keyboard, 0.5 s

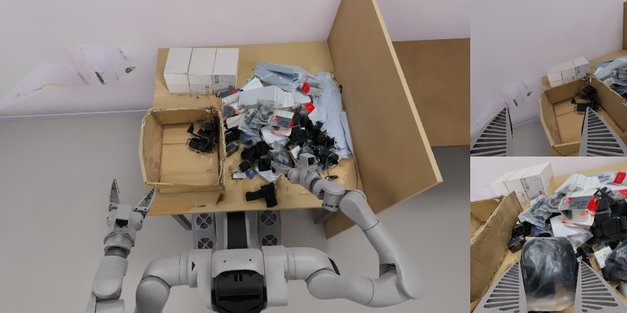R 191 1151 498, -38 65 66, 92 27 27, 92. L -355 892 304, -6 37 93, 95 32 -6, 119. Camera 1330, -2 91 41, 100 2 0

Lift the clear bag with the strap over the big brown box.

R> a107 r69 w60 i14 q16 j13 x11
